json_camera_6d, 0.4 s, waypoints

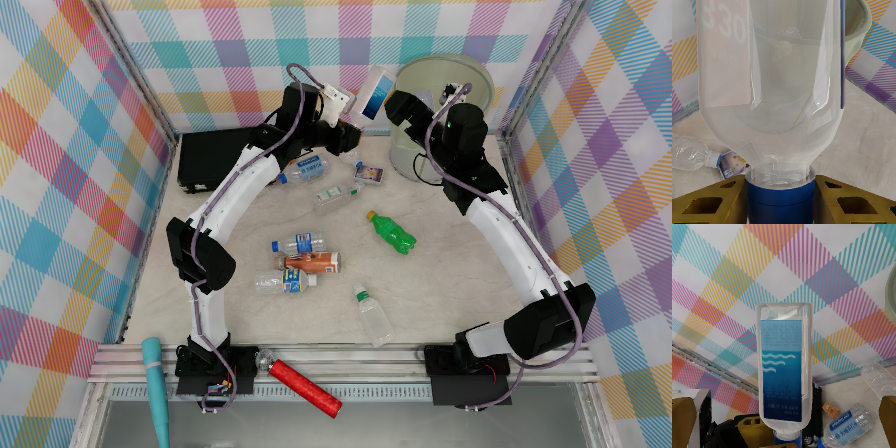R 145 -243 773, -42 -72 55, 66 17 73, 92. L 37 -217 863, 71 -23 67, 66 54 -52, 29. Camera 970, -2 -50 -87
{"right": {"position": [0.145, -0.243, 0.773], "rotation": [0.623, -0.669, -0.406, 0.661, 0.173, 0.730], "gripper": 0.092}, "left": {"position": [0.037, -0.217, 0.863], "rotation": [0.245, -0.809, -0.534, 0.663, 0.542, -0.516], "gripper": 0.029}}

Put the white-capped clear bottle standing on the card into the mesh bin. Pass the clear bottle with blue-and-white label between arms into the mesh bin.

{"right": {"position": [0.101, -0.300, 0.825], "rotation": [0.633, -0.675, -0.380, 0.635, 0.171, 0.753], "gripper": 0.093}, "left": {"position": [0.036, -0.217, 0.860], "rotation": [0.246, -0.807, -0.537, 0.663, 0.544, -0.514], "gripper": 0.005}}
